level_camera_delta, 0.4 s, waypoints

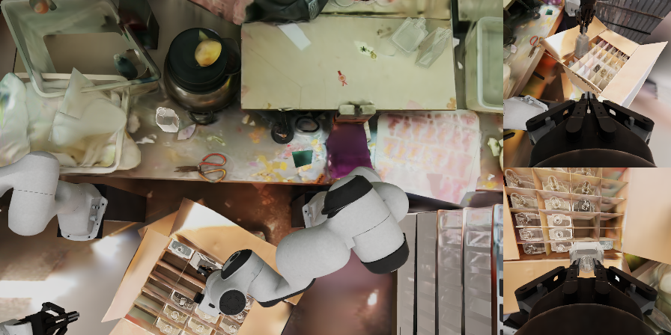R -136 1309 -142, -27 95 13, -83 -30 47, 26. L -531 1155 -253, 51 85 12, 22 0 -98, 1. Camera 1456, 0 99 17, 100 0 0

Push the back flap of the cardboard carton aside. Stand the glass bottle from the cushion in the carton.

R499510501497499496474 L500500500500500500499
